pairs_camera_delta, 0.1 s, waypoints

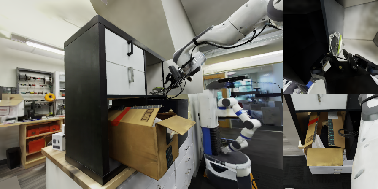R 207 -71 921, -52 52 68, -33 -86 40, 49. Camera 356, -5 -100 6

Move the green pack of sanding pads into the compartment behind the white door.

position x=+4 y=-13 z=-24 rotation rx=-0.3 ry=-0.7 rz=+0.4 grip=-1
